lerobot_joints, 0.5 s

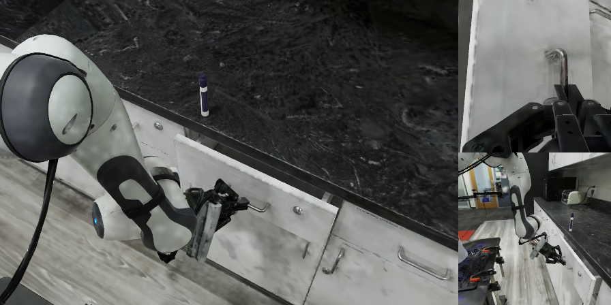R joints 26 49 -17 -123 -129 134 70, 585 -44 -122, 71 -51 -48, -56 1 -83, 9. Camera 96 -271 814, 52 28 -81, 47 -88 0
{"j1.pos": 26.0, "j2.pos": 48.9, "j3.pos": -16.7, "j4.pos": -123.4, "j5.pos": -129.0, "j6.pos": 134.1, "j7.pos": 70.2, "grip.pos": 10}

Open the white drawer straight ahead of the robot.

{"j1.pos": 28.2, "j2.pos": 36.5, "j3.pos": -16.8, "j4.pos": -144.1, "j5.pos": -129.6, "j6.pos": 140.8, "j7.pos": 66.5, "grip.pos": 0}
